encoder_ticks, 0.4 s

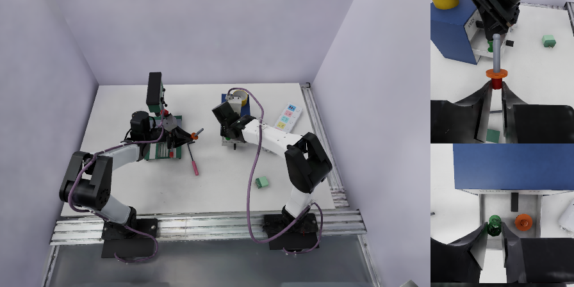R joints 38 100 71 -25 27 32, 372 -88 123, 70 -3 -71, -4 -100 0, 21. L joints -13 89 40 29 65 19, 312 78 165, 18 -97 -14, -98 -19 0, 16. Camera -184 -2 954, 51 -2 -86, -3 -100 1
2486,3190,2859,1769,2357,2411,21,1897,3061,2498,2377,2786,2260,16

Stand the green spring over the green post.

2491,3188,2855,1770,2357,2414,0,1897,3061,2498,2377,2786,2260,0
